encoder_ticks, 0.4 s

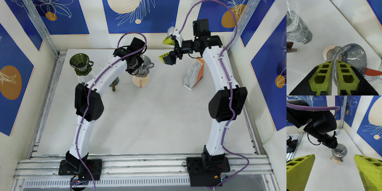R joints 8 113 118 -52 -59 -42, 452 -96 328, 23 90 -38, 97 -24 0, 92. L joints -32 130 128 -58 -15 -65, 491 44 175, 54 -5 -84, 51 -78 37, 5. Camera -170 3 967, 51 -1 -86, -2 -100 -1
2140,3338,3390,1461,1371,1567,92,1680,3522,3501,1387,1879,1305,5

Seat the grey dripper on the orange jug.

2140,3338,3390,1461,1371,1567,93,1686,3532,3509,1395,1885,1311,0
